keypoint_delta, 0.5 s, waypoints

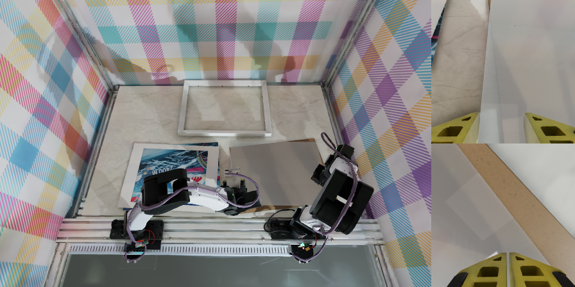R 414 943 351, 11 99 12, 78 -1 -62, 0. L 54 945 362, 8 63 77, 99 -13 -1, 34. Camera 960, -2 86 50, 100 3 0

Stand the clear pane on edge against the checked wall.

R490513489486503483486503483 L505478497508497498519504498
